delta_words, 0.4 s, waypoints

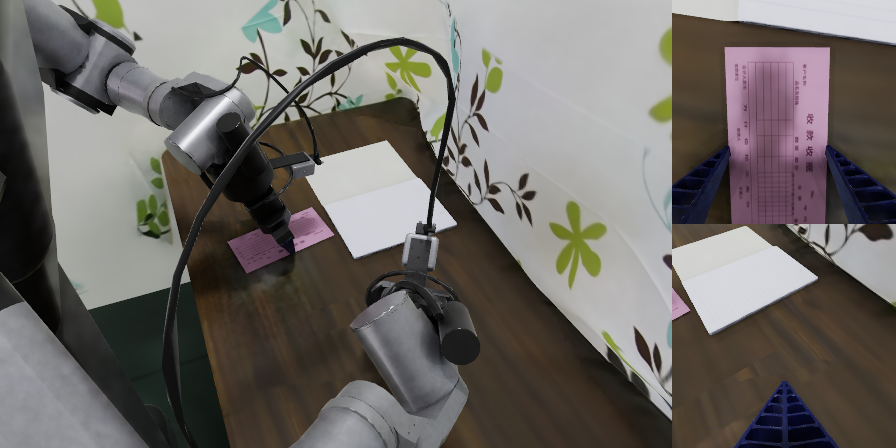R 120 638 472, 16 57 80, 98 0 -19, 0. L -98 689 638, 29 94 18, 52 0 -86, 84. Camera 702, 0 72 69, 100 0 0

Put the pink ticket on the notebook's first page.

R open 1 L up 20 away 1 tipaway 0 close 4
